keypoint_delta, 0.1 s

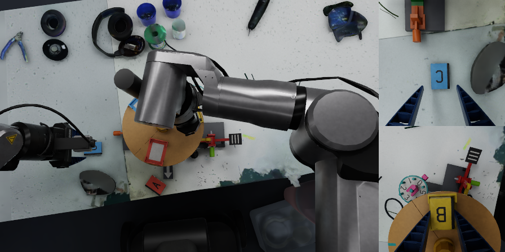R -4 693 144, 17 98 5, 30 0 -95, 39. L -329 807 69, 33 94 2, 6 1 -100, 57. Camera 859, 0 99 17, 100 0 0

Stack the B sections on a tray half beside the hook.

R502502500503500489496500511 L500500500500500505500500496
